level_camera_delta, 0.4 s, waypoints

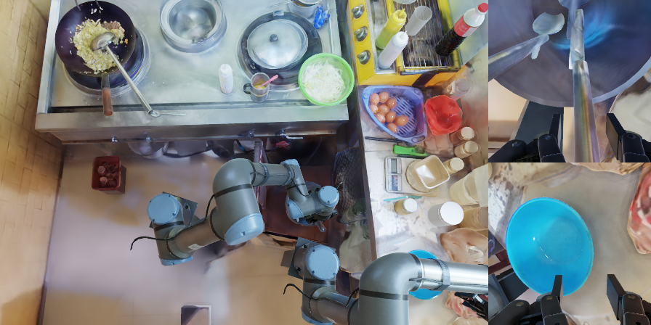R 750 1314 -136, -25 93 25, 66 36 -66, 44. L 330 1608 158, 6 98 -20, 97 -1 23, 44. Camera 2303, 0 97 26, 100 0 0

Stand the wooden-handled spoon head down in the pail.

R500500500500500500501 L500401511500500500499
